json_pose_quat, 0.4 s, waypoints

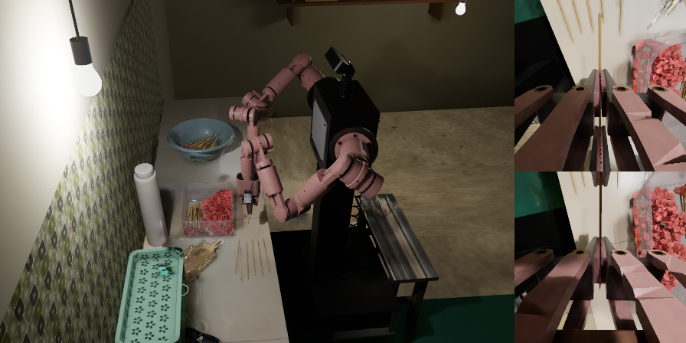R 309 58 142, 4 18 -98, 98 -20 0, 1. L 326 140 124, -4 -18 -98, 98 -20 -1, 2. Camera 444 1559 1282, -8 -82 -56, -99 10 0
{"right": {"position": [0.309, 0.058, 0.142], "rotation": [0.058, -0.772, -0.629, -0.073], "gripper": 0.001}, "left": {"position": [0.326, 0.140, 0.124], "rotation": [0.057, 0.772, 0.629, -0.073], "gripper": 0.002}}

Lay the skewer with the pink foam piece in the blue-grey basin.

{"right": {"position": [0.307, 0.060, 0.143], "rotation": [0.054, -0.774, -0.627, -0.070], "gripper": 0.000}, "left": {"position": [0.328, 0.139, 0.126], "rotation": [0.057, 0.774, 0.627, -0.067], "gripper": 0.000}}
